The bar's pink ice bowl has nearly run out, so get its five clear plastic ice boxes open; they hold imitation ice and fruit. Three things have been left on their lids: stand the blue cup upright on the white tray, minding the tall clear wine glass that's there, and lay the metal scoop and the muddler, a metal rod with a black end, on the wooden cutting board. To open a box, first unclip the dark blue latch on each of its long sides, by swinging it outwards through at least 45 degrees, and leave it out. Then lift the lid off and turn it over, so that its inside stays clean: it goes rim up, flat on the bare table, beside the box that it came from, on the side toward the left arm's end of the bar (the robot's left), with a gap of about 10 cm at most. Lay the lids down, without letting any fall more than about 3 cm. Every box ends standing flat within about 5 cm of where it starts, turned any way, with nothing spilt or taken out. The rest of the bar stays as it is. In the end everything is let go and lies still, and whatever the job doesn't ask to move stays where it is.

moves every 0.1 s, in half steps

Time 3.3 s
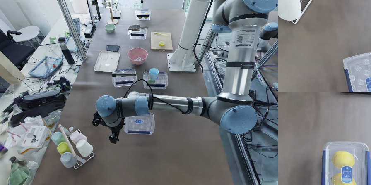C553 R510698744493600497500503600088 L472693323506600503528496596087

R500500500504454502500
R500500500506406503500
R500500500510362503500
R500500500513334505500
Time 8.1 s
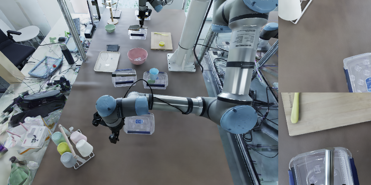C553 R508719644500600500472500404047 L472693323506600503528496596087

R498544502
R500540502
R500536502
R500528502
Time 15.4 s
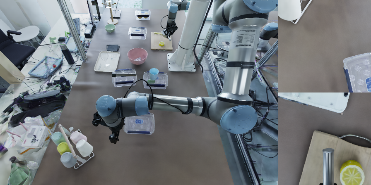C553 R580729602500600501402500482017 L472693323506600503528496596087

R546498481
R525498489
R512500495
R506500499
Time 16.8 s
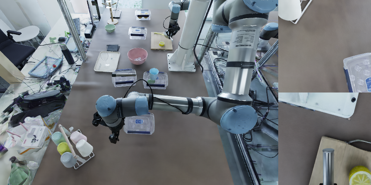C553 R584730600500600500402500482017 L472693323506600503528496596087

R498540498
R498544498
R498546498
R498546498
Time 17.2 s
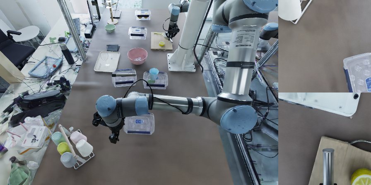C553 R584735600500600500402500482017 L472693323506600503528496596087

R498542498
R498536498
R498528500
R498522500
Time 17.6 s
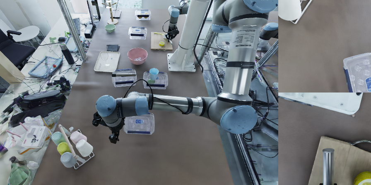C553 R584739600500600500402500482017 L472693323506600503528496596087

R498514500500500500522
R498510500500500500522
R498506498500500500522
R498504498500500500522
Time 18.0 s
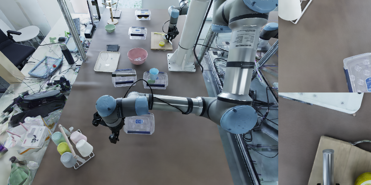C553 R584741600500600500402500482033 L472693323506600503528496596087

R498502498500500500513
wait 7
R502492502
R502486502
R502474502
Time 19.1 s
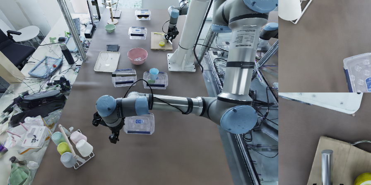C553 R584740600500600500402500482039 L472693323506600503528496596087

R502464500
R502456500
R500458500
R500456502500500500494
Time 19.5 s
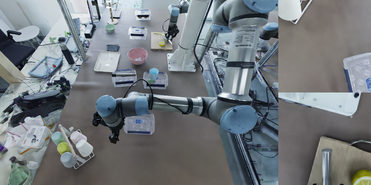C553 R584736600500600500402500482039 L472693323506600503528496596087

R500456502502500500494
R500454504502500500494
R500452504504500500490
R500450504
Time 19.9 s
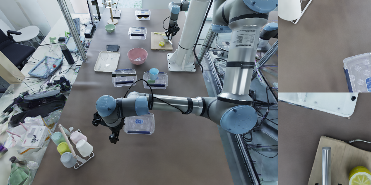C553 R583730600500600501402500482033 L472693323506600503528496596087

R500454504
R499454506508500501500
R497456510512500501500
R497454512516500500500
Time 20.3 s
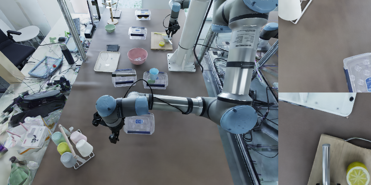C553 R583725601500600504402501482029 L472693323506600503528496596087

R495452513520500500500
R496452515520500500500
R496450515522500500500
R495460513516500500500
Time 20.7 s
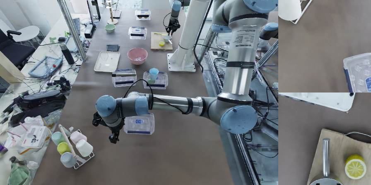C553 R583720603500599513402502482029 L472693323506600503528496596087

R495460513516500500500
R495460513516500500500
R495456513518500500500
R494454515520500500500
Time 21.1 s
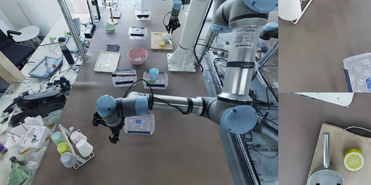C553 R582716604500598519402503482029 L472693323506600503528496596087

R494452515520500500500
R494452517522500500500
R495462513516500500500
R495462513516500500500
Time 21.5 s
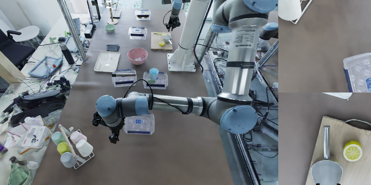C553 R582710606500596527402505483029 L472693323506600503528496596087

R495460513516500500500
R496456515518500500500
R494454515520500500500
R496456515520500500500
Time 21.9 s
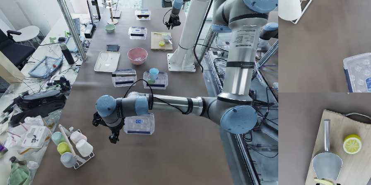C553 R581705607500594534402506483029 L472693323506600503528496596087

R494454515520500500500
R494454515520500500500
R495458513518500500500
R495462513516500500500
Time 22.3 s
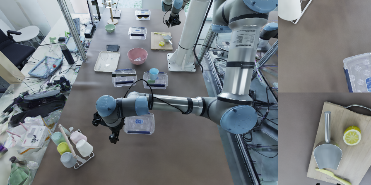C553 R580700609500590543402508483029 L472693323506600503528496596087

R497466510514500500500
R497474508510500499500
R497480506508502499500
R498486504
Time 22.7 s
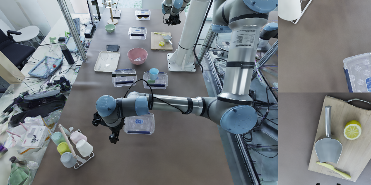C553 R580696610500588547402509484029 L472693323506600503528496596087

R498492504
R500496502
hold
hold
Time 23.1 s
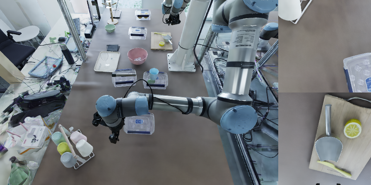C553 R580696611501588548402509485029 L472693323506600503528496596087

hold
R494502501500502502500
R476512505501506506500
R451528511503516512500
R418548521504526520500
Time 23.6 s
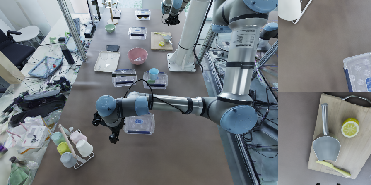C553 R577697611500587549401507488029 L472693323506600503528496596087

R379566539507538527500
R342584563508548535500
R307598595509558543500
R275606637509568549500
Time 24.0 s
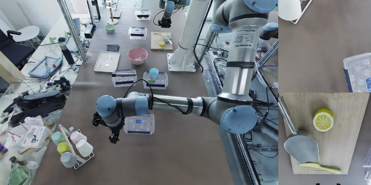C553 R563704616498586551400496503029 L472693323506600503528496596087

R320582620508554539500
R304580660508560541500
R293576707507566546500
R336558676506554536500
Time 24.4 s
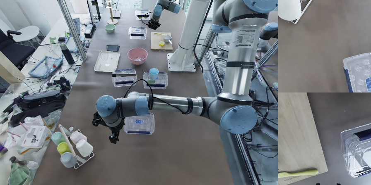C553 R536716636496583556408475531029 L472693323506600503528496596087

R321554730506562542500
R374536678503544532500
R363534738504554538500
R401522688503540530500
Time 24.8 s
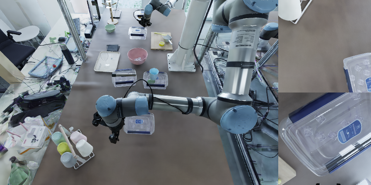C553 R519721657496582558420463547029 L472693323506600503528496596087

R393520755504552536500
R425512699503540528500
R424508766504552536500
R450504707503540528500
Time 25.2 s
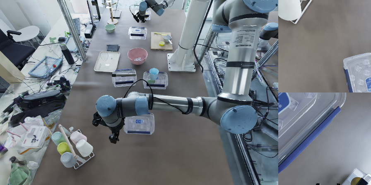C553 R506724687497580560439451562029 L472693323506600503528496596087

R458498766502550534500
R476496706501538526500
R489490759501546532500
R513486792502552536500
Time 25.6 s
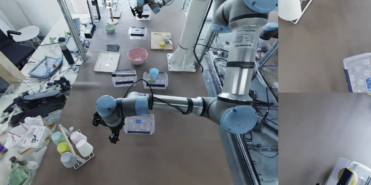C553 R502723715498579561458444571029 L472693323506600503528496596087

R518488741501544530500
R542486757499546532500
R561486749499546532500
R553490693501534524500
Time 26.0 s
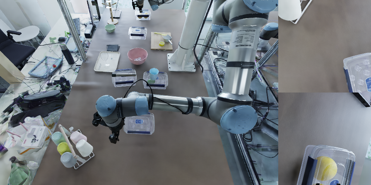C553 R505722746499579562481439577029 L472693323506600503528496596087

R564490682501534524500
R563492654500528520500
R555494623500524516500
R541496584499516510500
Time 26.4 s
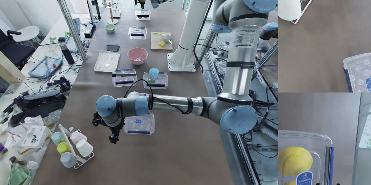C553 R512720766500579562496438579029 L472693323506600503528496596087

R526498552499510506500
R515498527
R507500513
R505500508
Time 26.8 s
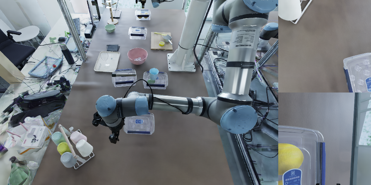C553 R514720770500579561500439579029 L472693323506600503528496596087

R502500504
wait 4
R500506500
R500512500
R500520502
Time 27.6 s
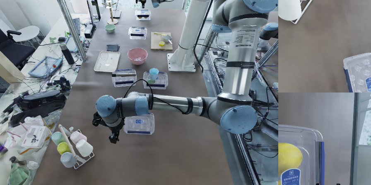C553 R515721771500579561500439579029 L472693323506600503528496596087

R498524500
R498524500
R496522500
R496520500
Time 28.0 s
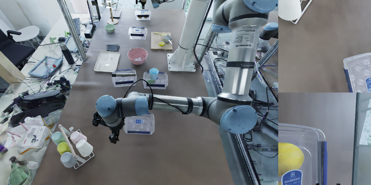C553 R515723771500579561500439579029 L472693323506600503528496596087

R496518500
R498518500
R498516500
R498516500
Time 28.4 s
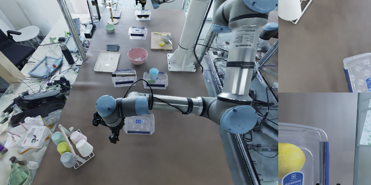C553 R515725772500579561500439579029 L472693323506600503528496596087

R498514498
R498512498
R498510498
R496510498
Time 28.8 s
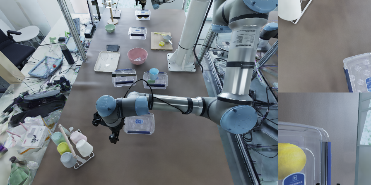C553 R515727772500579561500439579029 L472693323506600503528496596087

R496510498
R496510498
R498510498
R498508498
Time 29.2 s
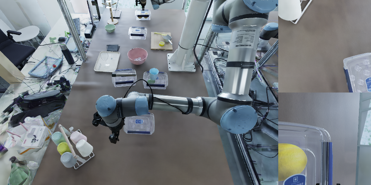C553 R515728772500579561500439579029 L472693323506600503528496596087

R498506498
R498506498
R498508498
R498508498
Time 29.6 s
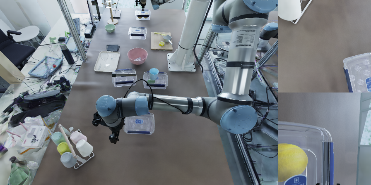C553 R515729772500579561500439579029 L472693323506600503528496596087

R498508498
R498508500
R498506500
R500504500
